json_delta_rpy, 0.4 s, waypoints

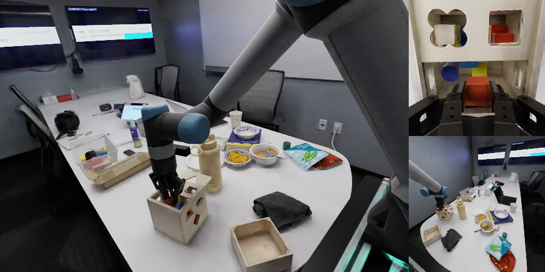R 516 315 142, -7 6 -100, -95 -31 5, 27. Camera 28 535 589, 71 -56 -42, -65 -76 -9

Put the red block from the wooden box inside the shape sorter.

{"arm": {"position": {"x": -4.2, "y": 1.7, "z": -32.8}, "rotation": {"roll": -0.3, "pitch": -0.1, "yaw": 0.8}, "grip": 0.20}}
